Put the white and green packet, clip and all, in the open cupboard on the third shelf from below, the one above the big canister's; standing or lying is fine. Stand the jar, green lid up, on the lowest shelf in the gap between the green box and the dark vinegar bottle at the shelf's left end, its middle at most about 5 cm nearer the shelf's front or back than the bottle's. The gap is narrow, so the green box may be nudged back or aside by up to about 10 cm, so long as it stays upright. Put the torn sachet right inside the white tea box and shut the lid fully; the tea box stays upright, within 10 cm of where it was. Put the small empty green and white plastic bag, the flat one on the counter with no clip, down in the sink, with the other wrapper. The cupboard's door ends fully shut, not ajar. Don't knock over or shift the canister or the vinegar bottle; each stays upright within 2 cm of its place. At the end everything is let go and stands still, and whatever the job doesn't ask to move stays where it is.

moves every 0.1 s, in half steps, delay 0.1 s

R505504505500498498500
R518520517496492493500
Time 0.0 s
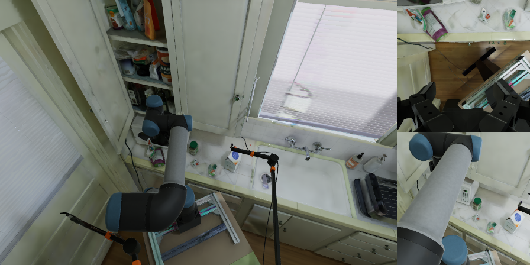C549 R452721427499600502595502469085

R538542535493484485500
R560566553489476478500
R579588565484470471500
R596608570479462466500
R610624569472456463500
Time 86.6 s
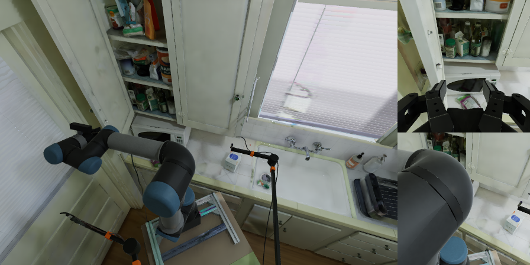C549 R383689417521547585597500476055

R462476512500500500481
R423450524500500500481
R393430534500500500464
R393430534500500500478
R403426545500500500467
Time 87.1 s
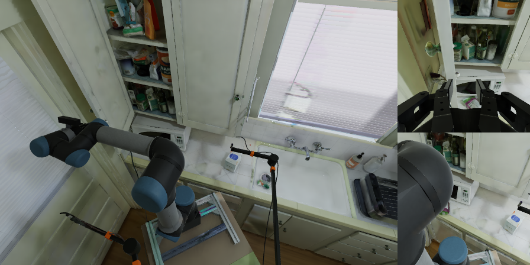C549 R370680421521547585597500476028

R413422553500500500482
R457420576500500500483
R491424594
R527434590
R533444573
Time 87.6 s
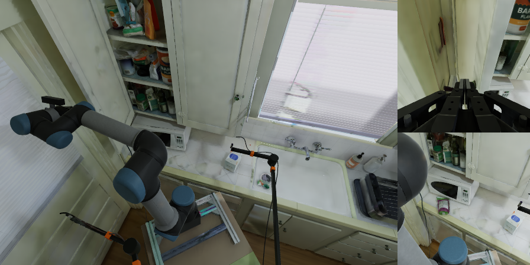C549 R358662439521547586597500476001

R545456540
R551460520
R564456505
R575450505
R592440510
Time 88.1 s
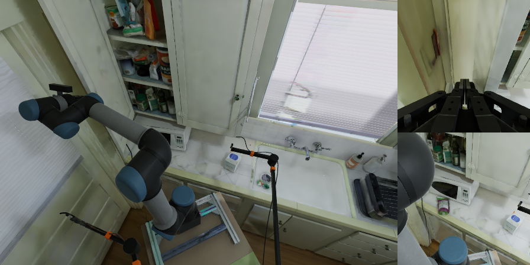C549 R368654444521547585597499476001

R603434513
R613428522
R614426526
R613426534
R612426536
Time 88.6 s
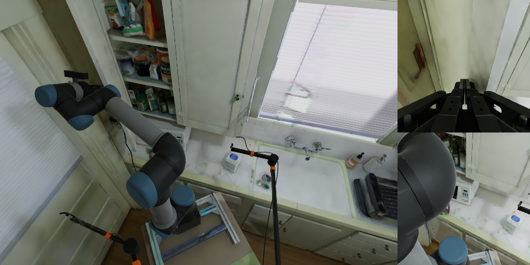C549 R392639449521547585597499476001

R609428545
R606426548
R602424557
R600422561
R593424566
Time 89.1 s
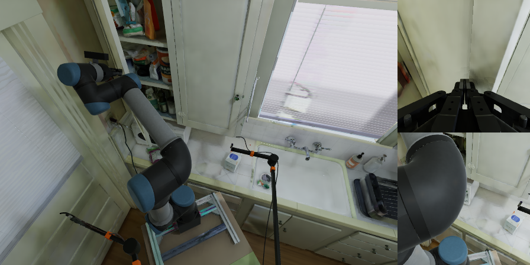C549 R412625459521548585597499476001

R588424568
R577426568
R574432570
R563438569
R557442568
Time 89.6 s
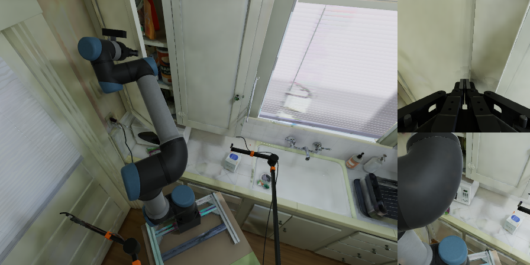C549 R430610475521547585597500476001

R548446564
R546450564
R539454559
R535458558
R529460551
